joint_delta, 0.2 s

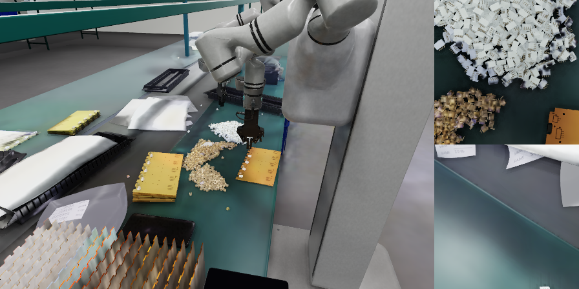R joints 45 68 -142 -55 -88 -66 154, 357 -388 32, 1 0 -100, 54 -84 0, 16. L joints -69 -117 143 97 123 93 -201, 165 2 40, 0 0 -100, -99 -12 0, 4. Camera 66 803 479, 22 -85 -48, -97 -25 0

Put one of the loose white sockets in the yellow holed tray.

R525550493561492507498501 L491506531485491459494496
